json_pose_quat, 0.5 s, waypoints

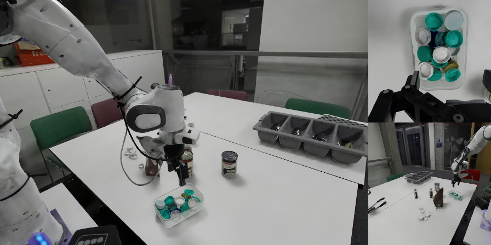R 414 -236 152, 0 0 -100, 32 95 0, 88. Camera 30 -659 636, 66 63 -42, 67 -74 -6
{"arm": {"position": [0.414, -0.236, 0.152], "rotation": [0.000, -0.163, -0.987, -0.001], "gripper": 0.088}}

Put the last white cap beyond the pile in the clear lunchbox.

{"done": true}
